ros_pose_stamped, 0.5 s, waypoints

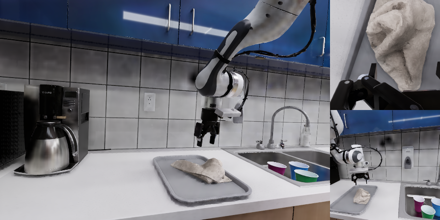R 572 59 132, 7 2 -100, -40 92 -1, 87. Camera -61 439 311, 96 -28 -4, -27 -96 5
pose: {position: {x: 0.5717, y: 0.0589, z: 0.1320}, orientation: {x: -0.203, y: 0.978, z: 0.005, w: 0.038}}
gripper: {position: 0.0875}

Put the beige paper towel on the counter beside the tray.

pose: {position: {x: 0.5676, y: 0.0638, z: 0.0408}, orientation: {x: -0.201, y: 0.979, z: 0.007, w: 0.033}}
gripper: {position: 0.0876}
